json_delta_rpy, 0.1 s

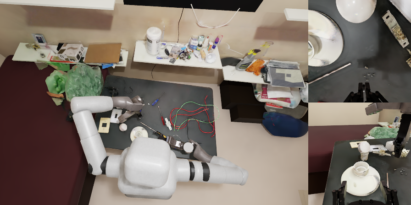R 194 -15 100, 22 95 -21, 97 -23 0, 70. L 359 104 81, 0 -1 -100, 80 60 -1, 4. Camera 25 -13 1238, 36 1 -93, 6 -100 2

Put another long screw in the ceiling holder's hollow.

{"right": {"grip": 1.00}, "left": {"position": {"x": -9.5, "y": -0.5, "z": 1.0}, "rotation": {"roll": 0.0, "pitch": -0.3, "yaw": 0.3}, "grip": 0.00}}
